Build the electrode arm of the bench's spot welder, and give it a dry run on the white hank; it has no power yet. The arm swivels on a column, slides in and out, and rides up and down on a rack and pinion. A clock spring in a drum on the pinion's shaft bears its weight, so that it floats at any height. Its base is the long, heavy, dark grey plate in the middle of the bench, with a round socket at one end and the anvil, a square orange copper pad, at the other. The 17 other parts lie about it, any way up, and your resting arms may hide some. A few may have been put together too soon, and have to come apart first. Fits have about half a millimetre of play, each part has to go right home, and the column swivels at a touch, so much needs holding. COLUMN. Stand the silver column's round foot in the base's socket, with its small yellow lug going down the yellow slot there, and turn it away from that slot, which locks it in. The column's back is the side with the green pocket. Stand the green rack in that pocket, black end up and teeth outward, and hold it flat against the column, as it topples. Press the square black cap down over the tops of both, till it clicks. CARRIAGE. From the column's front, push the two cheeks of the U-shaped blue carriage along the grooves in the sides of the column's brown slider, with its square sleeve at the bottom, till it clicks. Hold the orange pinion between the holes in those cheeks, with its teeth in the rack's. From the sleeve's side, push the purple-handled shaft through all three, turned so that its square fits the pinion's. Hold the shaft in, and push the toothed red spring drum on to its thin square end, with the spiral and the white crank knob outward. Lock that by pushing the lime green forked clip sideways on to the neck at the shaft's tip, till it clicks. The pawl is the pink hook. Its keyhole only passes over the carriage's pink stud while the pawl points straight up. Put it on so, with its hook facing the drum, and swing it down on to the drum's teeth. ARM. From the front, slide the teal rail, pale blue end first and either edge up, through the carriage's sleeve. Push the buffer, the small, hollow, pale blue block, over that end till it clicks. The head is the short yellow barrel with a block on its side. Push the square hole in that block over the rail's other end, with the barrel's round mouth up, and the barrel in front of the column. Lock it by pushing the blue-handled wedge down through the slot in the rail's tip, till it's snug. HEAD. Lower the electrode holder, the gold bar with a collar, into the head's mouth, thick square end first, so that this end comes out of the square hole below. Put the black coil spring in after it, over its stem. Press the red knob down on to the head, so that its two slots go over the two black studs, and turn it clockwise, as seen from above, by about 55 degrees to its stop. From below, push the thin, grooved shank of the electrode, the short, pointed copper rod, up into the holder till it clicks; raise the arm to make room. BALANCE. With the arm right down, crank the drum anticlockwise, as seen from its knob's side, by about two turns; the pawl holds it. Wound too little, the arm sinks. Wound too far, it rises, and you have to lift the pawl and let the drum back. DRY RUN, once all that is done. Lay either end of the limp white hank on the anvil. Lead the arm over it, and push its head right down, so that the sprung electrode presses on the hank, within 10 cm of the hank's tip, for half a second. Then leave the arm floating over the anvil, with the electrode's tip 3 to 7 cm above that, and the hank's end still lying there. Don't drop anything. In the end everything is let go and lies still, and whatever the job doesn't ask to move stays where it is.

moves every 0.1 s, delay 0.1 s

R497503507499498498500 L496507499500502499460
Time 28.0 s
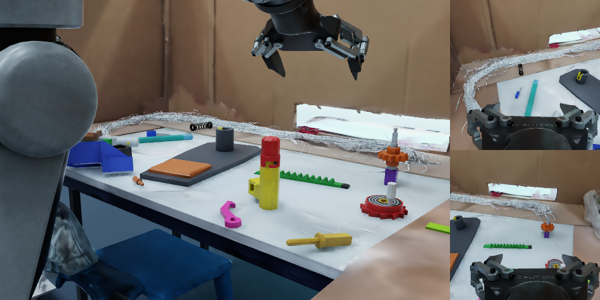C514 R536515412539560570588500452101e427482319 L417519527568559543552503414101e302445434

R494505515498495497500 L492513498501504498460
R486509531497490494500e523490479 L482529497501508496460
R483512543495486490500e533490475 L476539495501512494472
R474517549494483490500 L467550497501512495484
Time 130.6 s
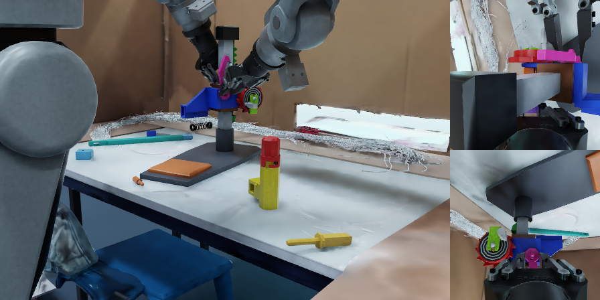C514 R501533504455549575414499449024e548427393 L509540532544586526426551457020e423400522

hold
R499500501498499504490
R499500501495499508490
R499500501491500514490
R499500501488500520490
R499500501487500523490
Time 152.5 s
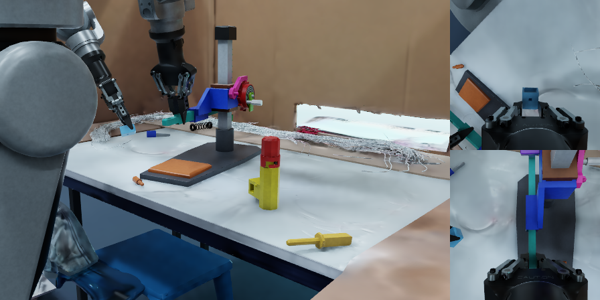C514 R480545489511597521590500456012e537439420 L453556515555578471480545587027e344436523

L548492545477483485490
L548491546477483486490e534536507
L548491545477483486490e535542502
Re500506498 L550490545477483485490
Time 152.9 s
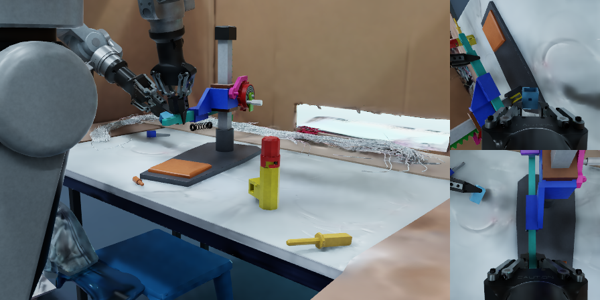C514 R480545489511597521590500456012e537440420 L478548532581546463478582554027e361450527

Re500506497 L550492540477483485490
L551493536476483486490
L549496521477484487490
L548498510480485487490
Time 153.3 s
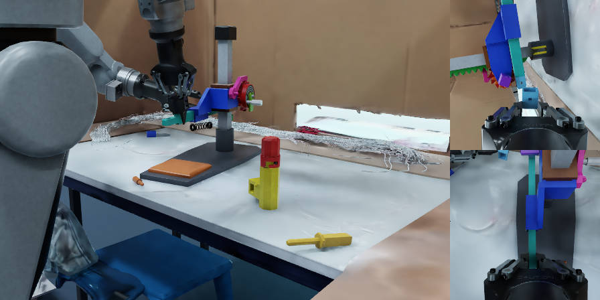C514 R480545489511597521590500456012e538441419 L497543544594518471488597521027e376466525

L532501496485490490490
L519501490490493494490
L504500494496496498490
L499499491
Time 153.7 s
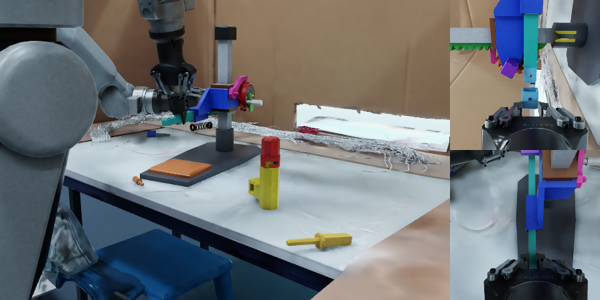C514 R480545489511597521590500456012e538441419 L509543543598501482499600500027e385477520

L498498497
hold
hold
hold
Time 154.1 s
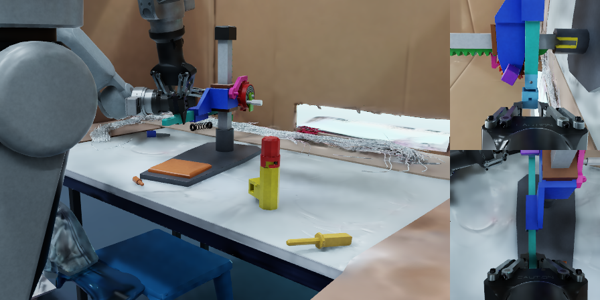C514 R480545489511597521590500456012e538441419 L508543541598501482499600500027e383477520

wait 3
L498501500500498499490
L496501500499496499490
L496501497
L498499496
L499499497
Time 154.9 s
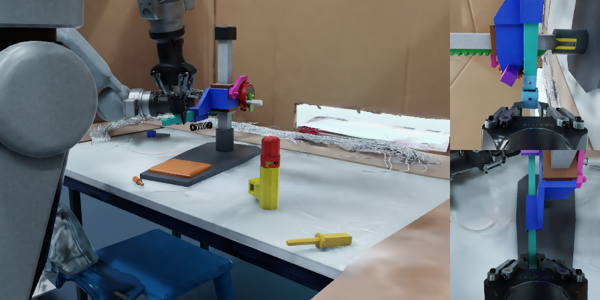C514 R480545489511597521590500456012e538441419 L507543541599500486500600499027e381477519

L498500497
L498500497
L499500497
L500500498
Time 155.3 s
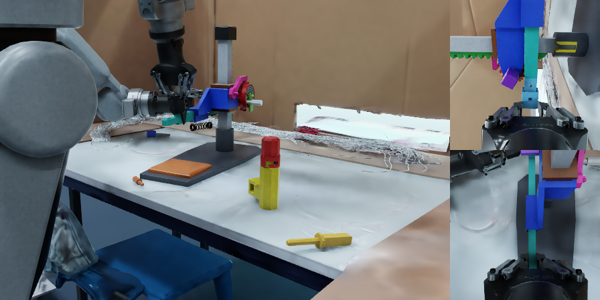C514 R480545489511597521590500456012e538441419 L507543540599500486500600499027e379477519

hold
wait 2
L498500497
L497500494
L496500491
